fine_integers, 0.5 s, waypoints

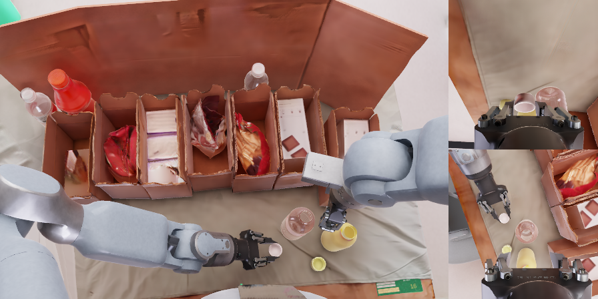R 275 -152 317, -1 2 -100, 97 -24 -2, 65. L 210 -79 67, 6 -70 -71, 99 12 -3, 34. Camera 119 50 1172, 31 1 -95, 2 -100 0
27453,-15173,31720,-24589,-19162,-69,6462,20979,-7858,6738,16377,18627,-7097,3363

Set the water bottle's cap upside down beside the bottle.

27867,-15349,31831,-24780,-19143,13,6518,20998,-8725,3775,16632,18385,-6994,0
